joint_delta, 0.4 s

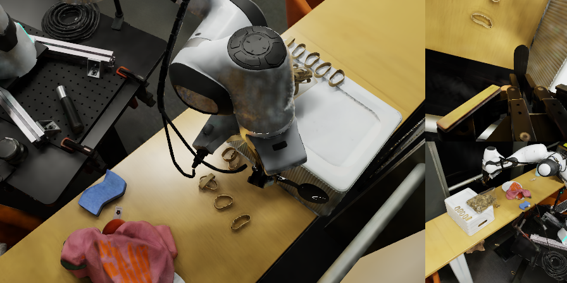R joints -7 43 7 -74 -4 130 -1, 801 -22 224, 22 3 -97, -1 100 3, 13. Camera 821 -320 900, -21 40 -89, 87 49 1

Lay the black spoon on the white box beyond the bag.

R565601498682490412538487
